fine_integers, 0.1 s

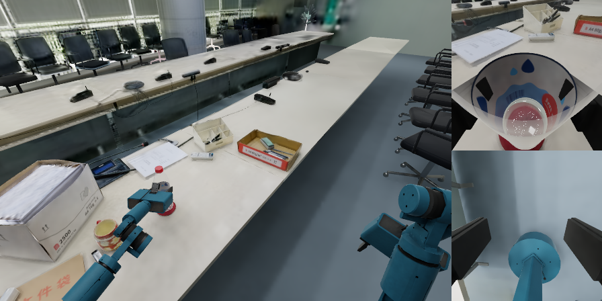R 379 -423 204, 24 0 -97, -68 -72 -17, 72. L 719 271 123, 92 -13 -38, -14 -99 0, 63. Base. Camera 58 1 797, 82 0 -58, 0 -100 0
37920,-42334,20411,-28094,11400,-3473,7200,71920,27080,12325,25416,-1779,17027,6308,0,0,0

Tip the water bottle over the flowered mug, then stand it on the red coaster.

37948,-42348,20411,-28099,11383,-3487,7200,72026,27417,11948,25421,-1634,17007,5803,-1,3,0
